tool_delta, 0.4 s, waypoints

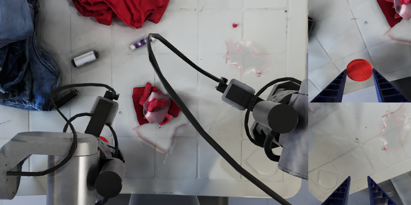R 214 747 -69, 0 100 0, 46 0 89, 33. L -127 779 -151, -1 100 0, 94 1 -35, 49. Camera 838, -1 100 -7, 100 1 0

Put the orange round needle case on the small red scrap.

R500500500500500500501 L582556482499502500486
